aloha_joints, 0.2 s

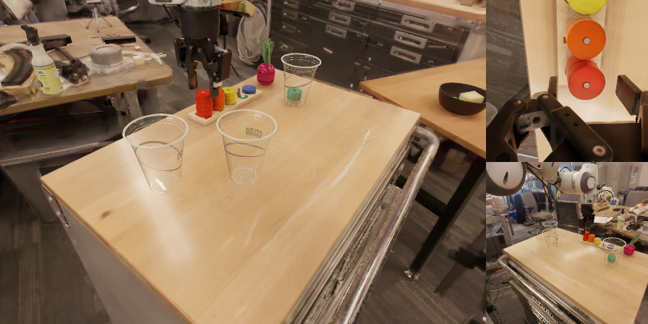R joints -1 63 7 -47 -6 108 -85, 789 38 69, 0 0 -100, -100 -2 0, 61. Camera 341 455 348, 49 -62 -62, -77 -64 4
[-0.010, 1.092, 0.119, -0.814, -0.109, 1.888, -1.485, 0.71]

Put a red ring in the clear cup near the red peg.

[-0.010, 1.092, 0.119, -0.814, -0.109, 1.888, -1.485, 0.23]
